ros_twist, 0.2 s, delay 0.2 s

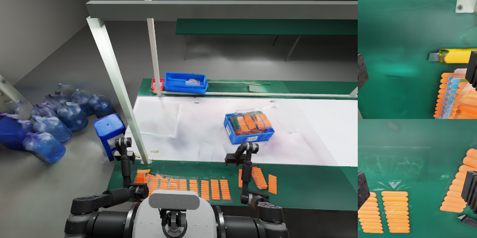R 480 -423 121, -1 2 -100, 2 -100 -2, 80. L 472 419 118, -3 -2 -100, 1 -100 2, 80. Camera -81 -24 1310, 66 3 -75, 4 -100 -1

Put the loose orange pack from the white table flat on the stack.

right_twist: {linear: {x: -0.044, y: -0.079, z: -0.010}, angular: {x: -0.02, y: -0.01, z: -0.22}}
right_gripper: {position: 0.080}
left_twist: {linear: {x: -0.008, y: -0.008, z: -0.008}, angular: {x: 0.00, y: 0.00, z: 0.00}}
left_gripper: {position: 0.080}
